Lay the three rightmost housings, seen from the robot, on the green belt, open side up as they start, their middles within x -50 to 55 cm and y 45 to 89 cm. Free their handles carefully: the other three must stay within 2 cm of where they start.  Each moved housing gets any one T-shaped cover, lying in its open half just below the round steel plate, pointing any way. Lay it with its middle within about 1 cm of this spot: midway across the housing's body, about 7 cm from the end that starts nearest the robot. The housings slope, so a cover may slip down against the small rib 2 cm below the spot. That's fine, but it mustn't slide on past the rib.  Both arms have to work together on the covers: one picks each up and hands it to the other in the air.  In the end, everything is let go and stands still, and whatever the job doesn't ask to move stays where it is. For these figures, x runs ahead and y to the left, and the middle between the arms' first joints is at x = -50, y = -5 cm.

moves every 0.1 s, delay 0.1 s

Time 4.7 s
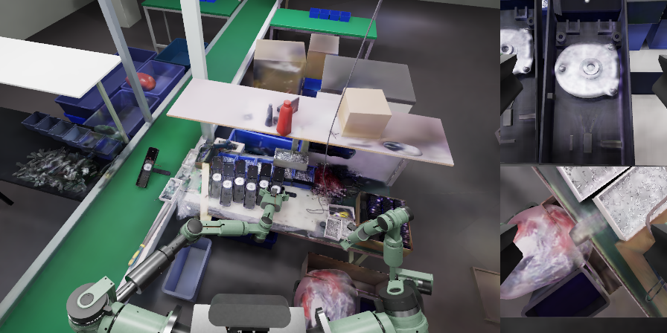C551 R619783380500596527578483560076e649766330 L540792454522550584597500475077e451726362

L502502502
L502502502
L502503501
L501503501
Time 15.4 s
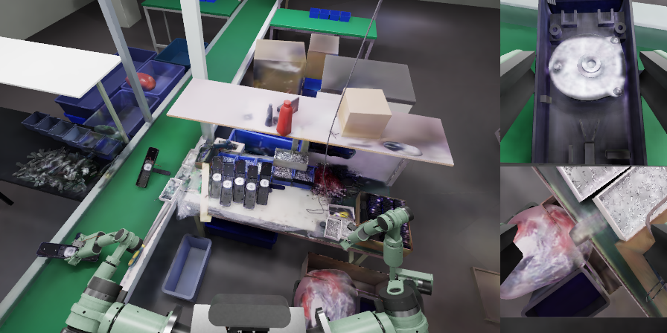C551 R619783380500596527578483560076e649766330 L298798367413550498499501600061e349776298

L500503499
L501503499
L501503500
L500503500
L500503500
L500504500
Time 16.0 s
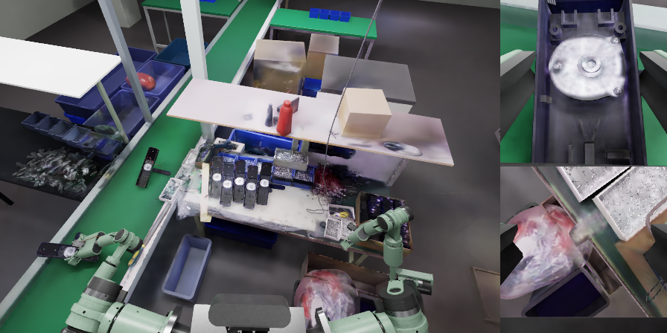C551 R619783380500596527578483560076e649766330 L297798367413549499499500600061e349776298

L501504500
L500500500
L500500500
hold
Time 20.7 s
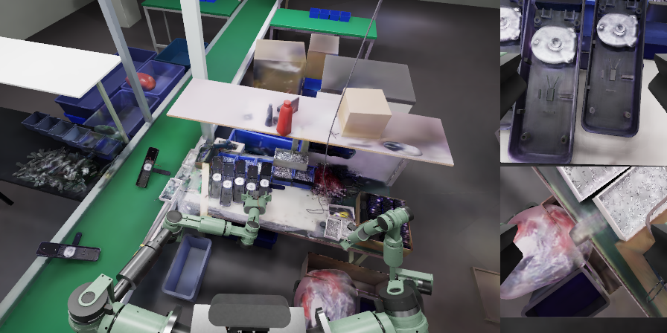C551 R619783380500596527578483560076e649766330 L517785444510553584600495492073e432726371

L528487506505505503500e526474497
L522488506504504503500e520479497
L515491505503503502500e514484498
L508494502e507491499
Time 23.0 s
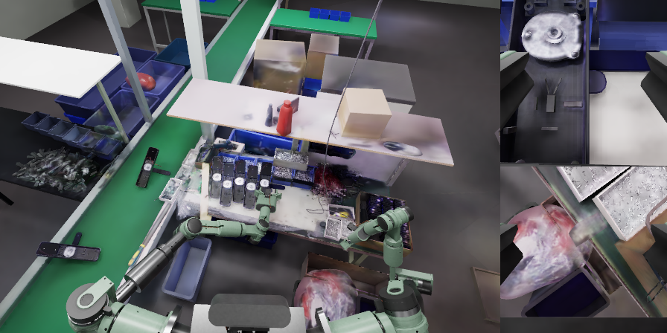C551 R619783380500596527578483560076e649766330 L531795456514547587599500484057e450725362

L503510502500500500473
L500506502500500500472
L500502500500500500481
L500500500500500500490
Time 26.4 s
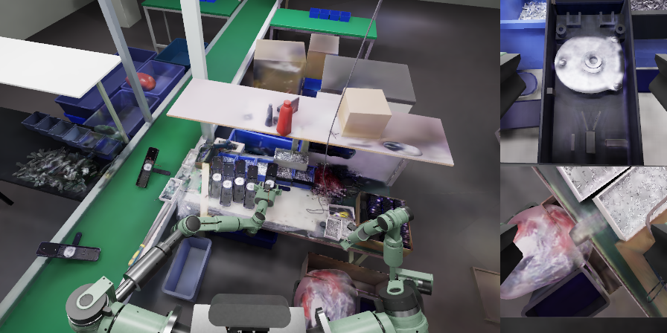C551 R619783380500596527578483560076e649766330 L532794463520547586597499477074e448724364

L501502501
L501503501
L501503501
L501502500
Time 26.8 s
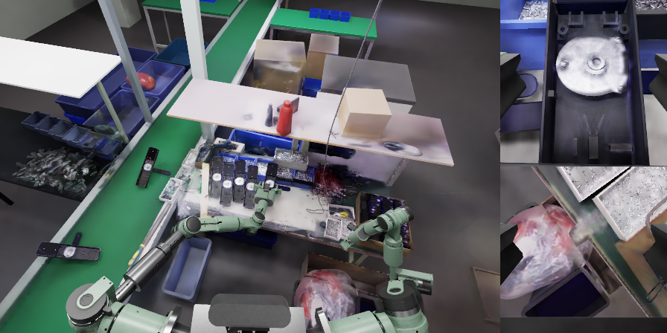C551 R619783380500596527578483560076e649766330 L532795464520547586597499477074e449724364

L501502500
L501502501
L501502501
L501503500
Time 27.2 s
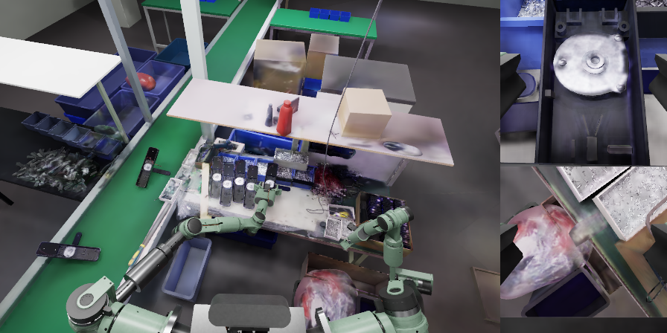C551 R619783380500596527578483560076e649766330 L532796465520547586597499477074e450725363

L501503500
L501502501
L501502501e506499497
L501502500
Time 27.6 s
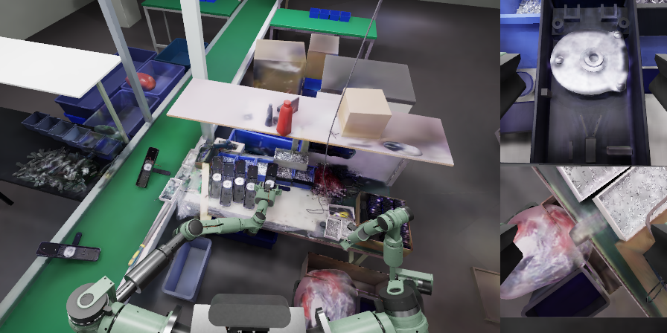C551 R619783380500596527578483560076e649766330 L532797465520547586597500477074e451726362

hold
hold
hold
hold
L500500500500500500474
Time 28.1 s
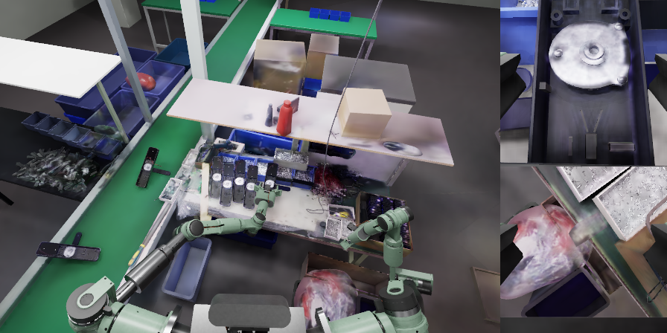C551 R619783380500596527578483560076e649766330 L532798465520547586597500477074e451726362

L500500500500500500474
L500500500500500500479
L500500500500500500488
L500500500500500500488
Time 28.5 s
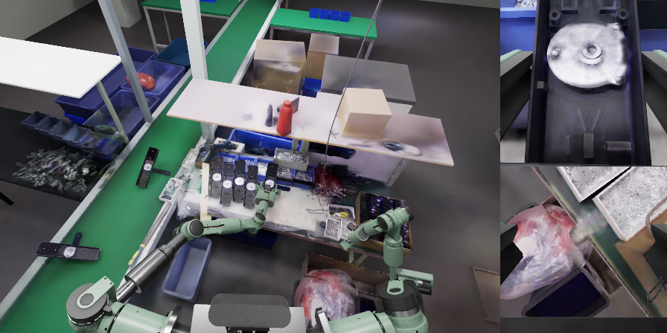C551 R619783380500596527578483560076e649766330 L533798465520547586597500477061e451726362

L500500500500500500488
L500495500
L500490500
L500479501
L499472502
L499463501
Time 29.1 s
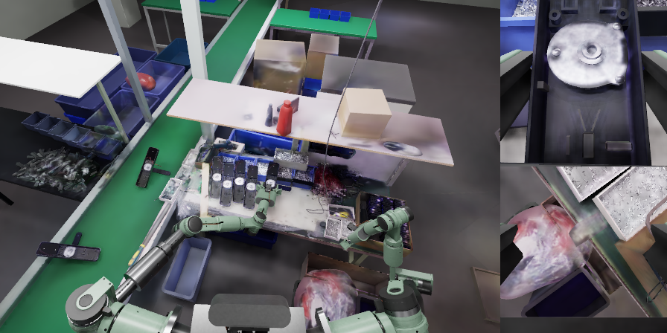C551 R619783380500596527578483560076e649766330 L534793463521548585597499476061e450721365

L498457498
L496452488
L493450479
L490451473
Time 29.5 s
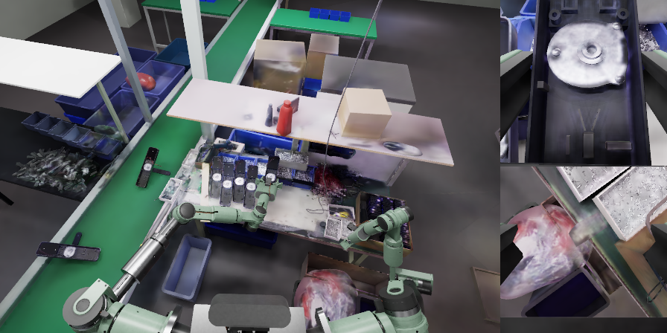C551 R619783380500596527578483560076e649766330 L532776459521548585597500477061e444708371

L488453469
L488456468
L489457470
L491465474
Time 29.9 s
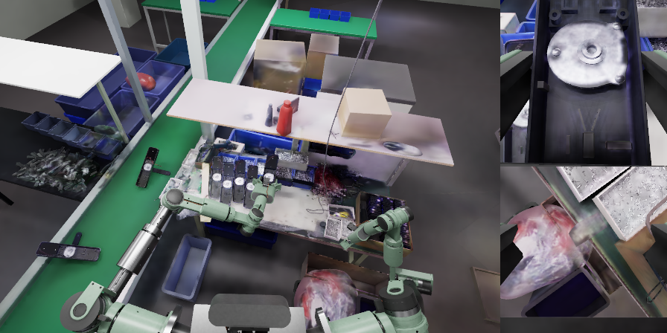C551 R619783380500596527578483560076e649766330 L527758445521548585597500476061e436694376

L493472480
L496485490
L499494498
hold
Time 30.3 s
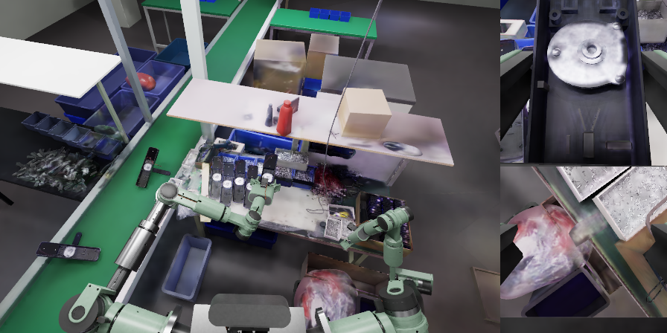C551 R619783380500596527578483560076e649766330 L525750439521548585597500476061e434688377

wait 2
L501499500e501502500
L503498499500500499490e499507501
L505498498500500496490e495514502
L505497498499501494490e491522504
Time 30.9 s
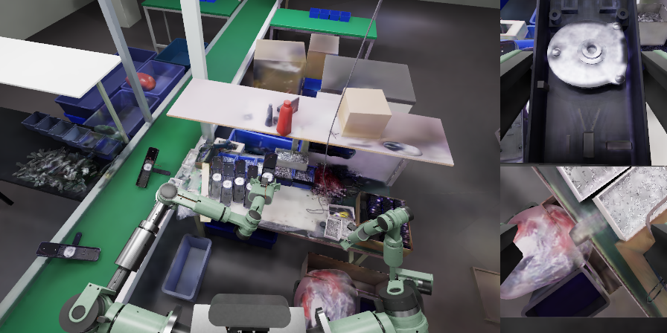C551 R619783380500596527578483560076e649766330 L525749439521547586597498477061e433690377

L503496499499500493490e487530504
L498494502499498492490e485537503
L490493507499497490490e481542502
L481492513499495489490e477547500
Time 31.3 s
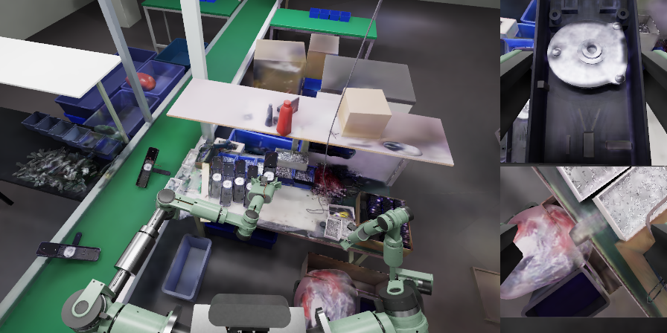C551 R619783380500596527578483560076e649766330 L526746439526546585597487477061e428703378

L466493521499491489490e475552496
L451497527499488488490e473555492
L432503532499484489490e470558488
L413511534499481491490e469559482
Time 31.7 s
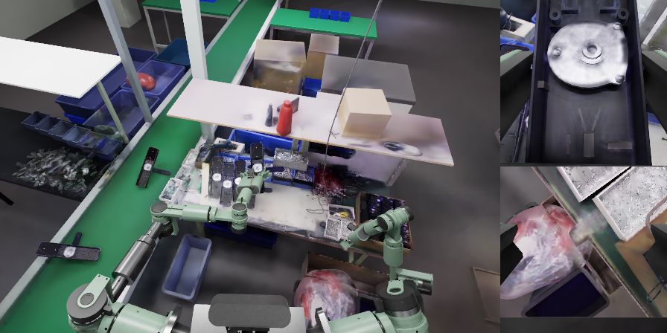C551 R619783380500596527578483560076e649766330 L509742449520542588595471492061e417724376

L395521532498478493490e467560476
L377532527497474495490e467559471
L363542517496472497490e467556466
L352550503494470500490e466553461
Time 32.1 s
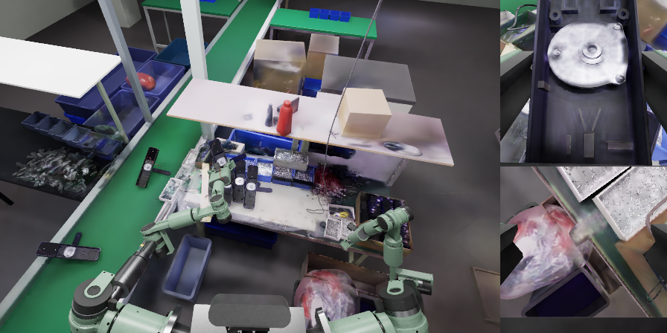C551 R619783380500596527578483560076e649766330 L462751463492544590589463526061e403748366

L345554487493469502490e467548458
L344557469492469504490e468544454
L348554453491470506490e470538452
L357550438490471507490e472533452
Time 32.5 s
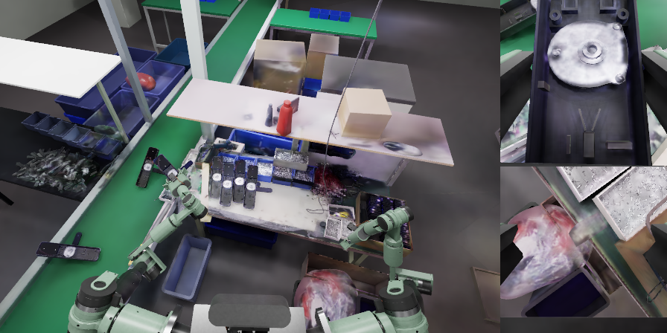C551 R619783380500596527578483560076e649766330 L397773456453551572570472566061e389767349

L369544428490472508490e474528453
L384536423490475508490e477523455
L401527423490478508490e480518459
L420519429492481508490e484513464
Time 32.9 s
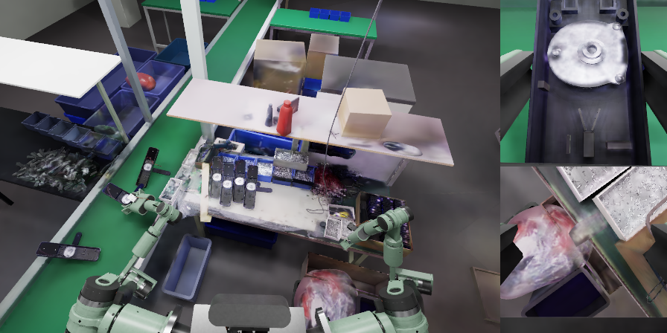C551 R619783380500596527578483560076e649766330 L344789427425552540541489591061e379778331

L439512440493485507490e487510471
L458508455494490504490e491506478
L476504474497494502490e495504487
L491502490e498502494
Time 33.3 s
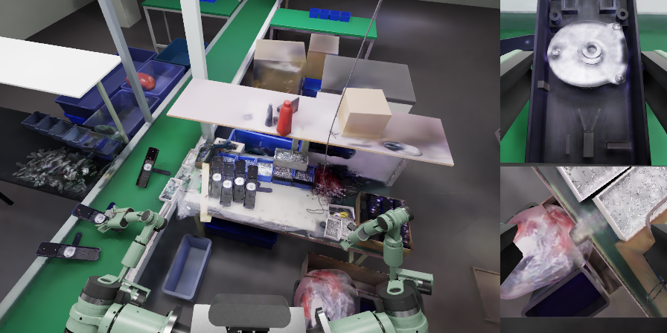C551 R619783380500596527578483560076e649766330 L320793406415548520523501597061e374782320

L499501498
hold
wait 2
L500504500e500501497
L500512500e501502494
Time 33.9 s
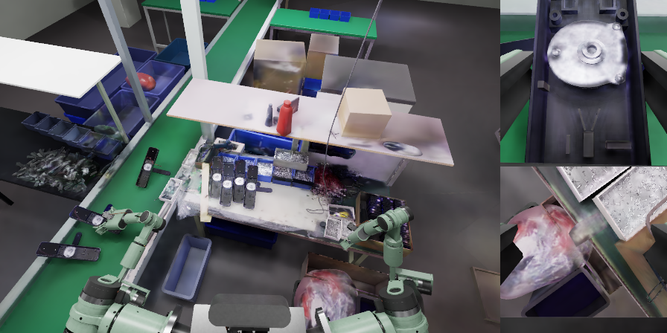C551 R619783380500596527578483560076e649766330 L319794404414548519522501598061e374782319

L500514500e501503493
L500508499e501502496
L500502500
hold
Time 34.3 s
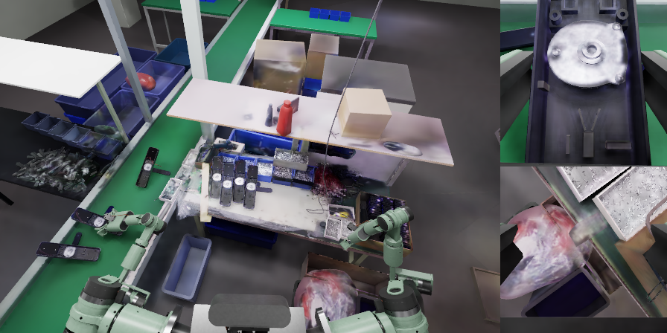C551 R619783380500596527578483560076e649766330 L319798404414548519522501597061e374782318

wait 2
L500501500
L500502500
L500502500
L500503499
L499502499
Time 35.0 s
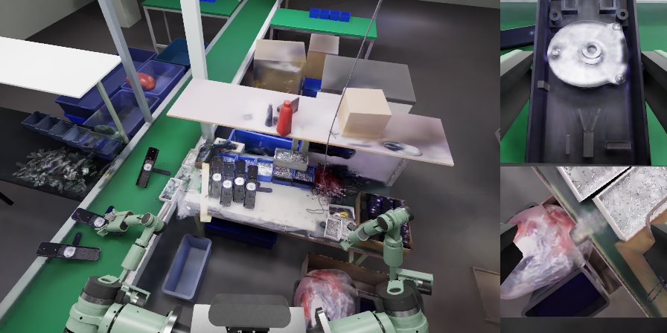C551 R619783380500596527578483560076e649766330 L319798404414548519522501597061e374783318

L499503500
L500503500
L500502500
L500503500
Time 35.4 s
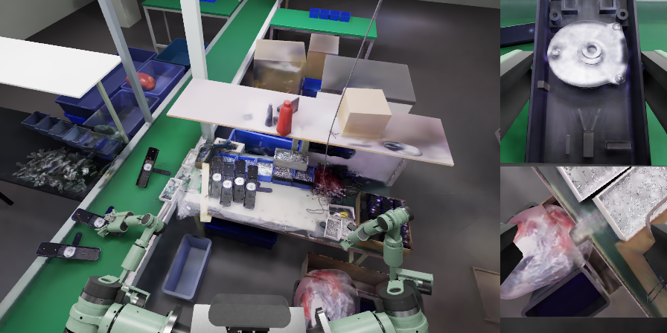C551 R619783380500596527578483560076e649766330 L319799404414547519522501598061e374783317

L500503500
L500503500
L501503500
L501503499
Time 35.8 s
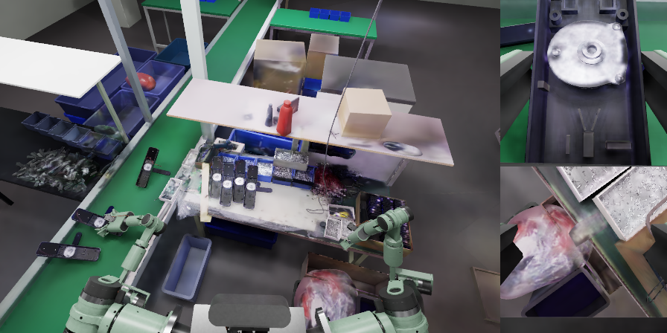C551 R619783380500596527578483560076e649766330 L319799405414547519522500598061e374783317

L500504499
L500504500
L500504500
L500504500
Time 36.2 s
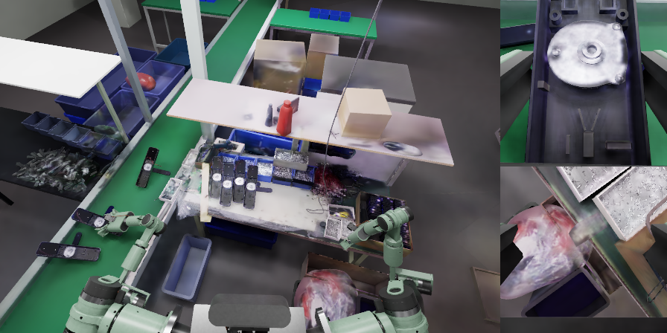C551 R619783380500596527578483560076e649766330 L319800405414547519522500598061e374783317

L500500500
L500500500
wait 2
L501502500500500500515
L501502500500500500515
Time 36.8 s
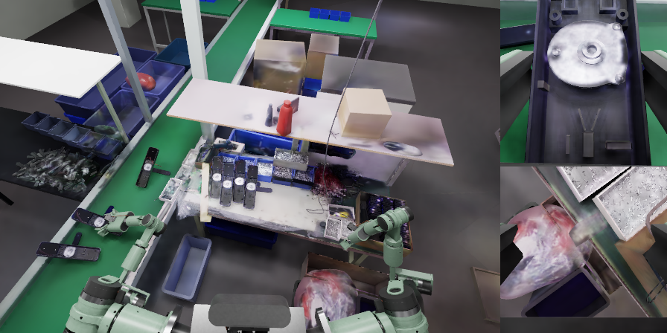C551 R619783380500596527578483560076e649766330 L319800405414546520522500597061e374783317

L500501500500500500513
L500500500500500500506
hold
hold
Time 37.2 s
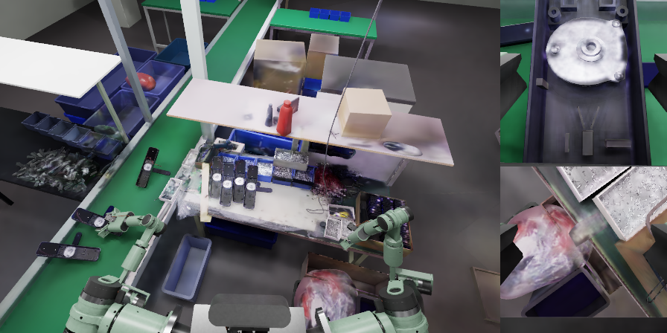C551 R619783380500596527578483560076e649766330 L319800405414547520522500597073e374783317

hold
L502496499
L504491499
L508483498
L510476498
L511464499
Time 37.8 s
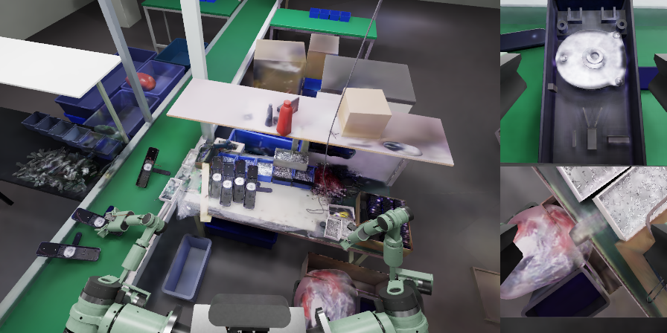C551 R619783380500596527578483560076e649766330 L321795404414547519522501598073e375782319

L511455498
L507455499
L501458501
L500477501
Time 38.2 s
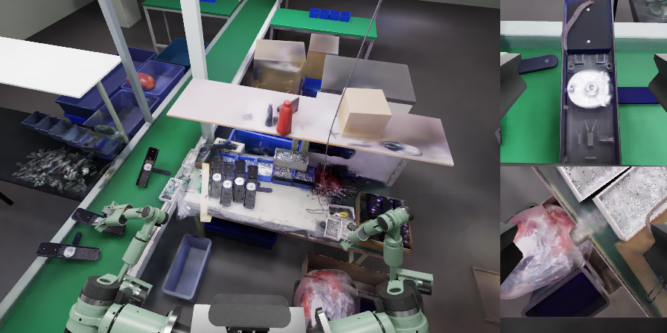C551 R619783380500596527578483560076e649766330 L325778403414547519522501597073e375780325

L500493501
hold
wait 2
L507502509500503500500e503500502
L528506532499510499500e510498509
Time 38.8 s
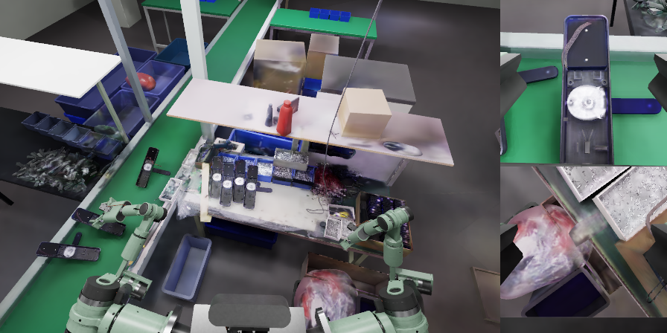C551 R619783380500596527578483560076e649766330 L325774404414547520523500597073e375778329

L559512561498519498500e519495519
L593515585498528497500e528492527
L625515595498535496500e536488531
L653514593498539495500e542484534
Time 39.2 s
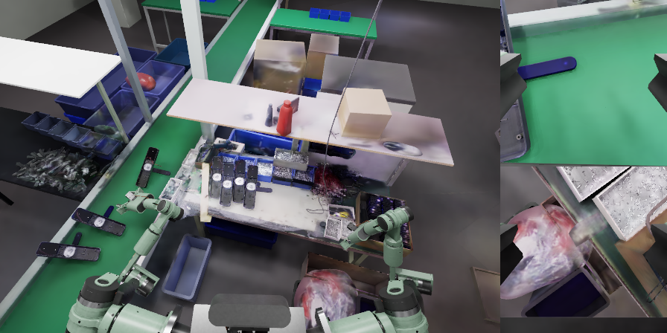C551 R619783380500596527578483560076e649766330 L355780432426550545553502585073e383776336

L595507551499523497500e526489521
L606504542499523498500e529486521
L658507549499534498500e542478529
L613502530500524498500e530485519
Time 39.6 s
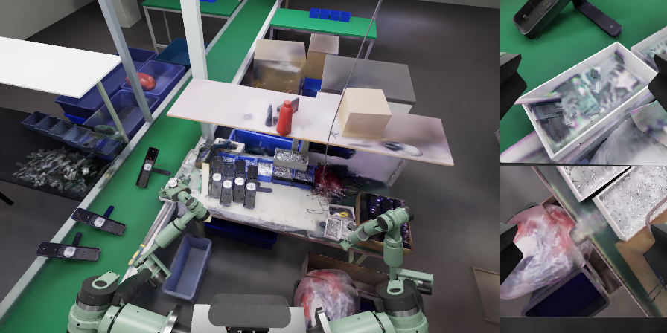C551 R619783380500596527578483560076e649766330 L410785457455555570584501554073e398770347

L605502517499522499500e529483517
L644505514498529499500e541474522
L660501504499532499500e548469522
L630501493499526500500e541472516
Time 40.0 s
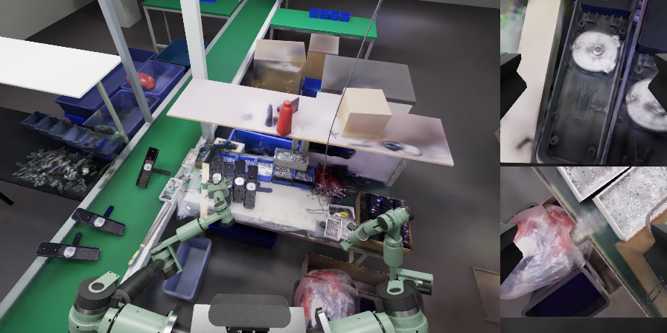C551 R619783380500596527578483560076e649766330 L467786463488557581599499516074e414761355

L600501489500520501500e533476511
L571500489500514501500e525481507
L541499493500508501500e515488504
L515499498500503500500e505496502
